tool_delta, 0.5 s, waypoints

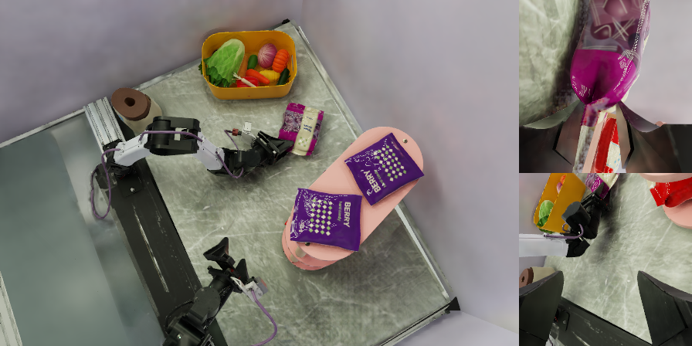R -63 1124 122, 52 30 80, 50 65 -57, 83. L 96 1335 501, 72 23 65, 15 -97 18, 36. Camera 1372, 0 96 29, 100 0 0

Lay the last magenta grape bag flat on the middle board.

R500500500500500500502 L507495512503502506478
